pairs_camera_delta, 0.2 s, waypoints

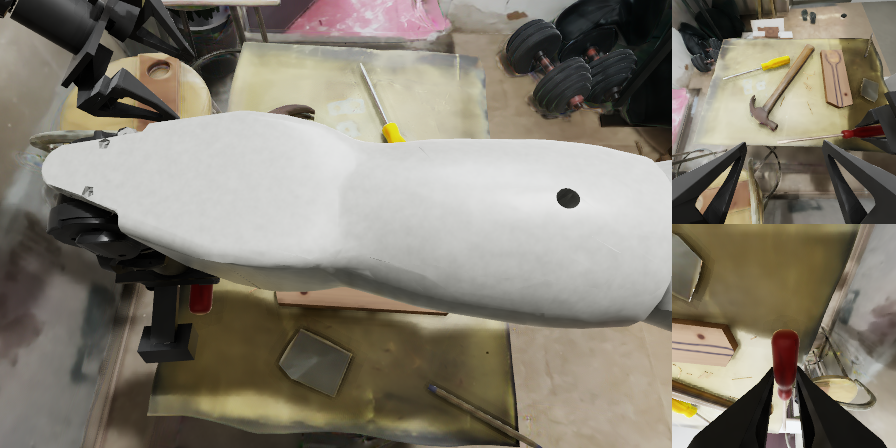R -155 50 477, -2 34 94, -100 6 -4, 25. L -177 -155 458, 66 35 67, -5 90 -42, 89. Camera 513, 0 -44 -90

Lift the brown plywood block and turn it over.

R: position x=+26 y=+5 z=-22 rotation rx=-1.7 ry=+0.1 rz=-0.7 grip=-25 | L: position x=+17 y=+30 z=+3 rotation rx=-0.5 ry=-1.0 rz=+1.3
